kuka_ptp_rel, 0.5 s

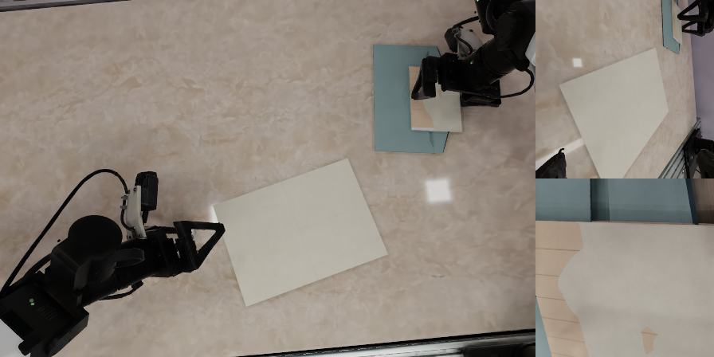R joints 3 136 113 -63 -14 11, 469 -339 24, 3 23 -97, -13 -96 -23, 95. L joints -42 82 35 11 18 -56, 245 103 107, 35 -74 -57, -10 -63 77, 93. Camera 156 -6 752, 25 0 -97, -9 -100 -2

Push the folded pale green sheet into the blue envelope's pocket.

R: PTP_REL {A1 0.52, A2 0.07, A3 0.30, A4 -0.25, A5 -0.07, A6 -0.33}
R: GRIP(95.2)
L: GRIP(92.9)
